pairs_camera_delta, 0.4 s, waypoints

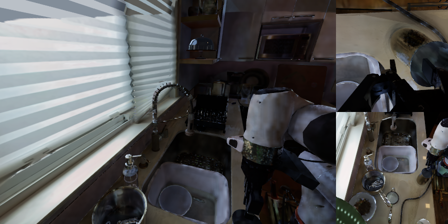R 234 281 431, -3 97 25, -39 22 -90, 46. Camera 836, 0 -93 -37

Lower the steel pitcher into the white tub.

position x=-5 y=+28 z=+8 rotation rx=-0.2 ry=-2.1 rz=+0.8 grip=-1
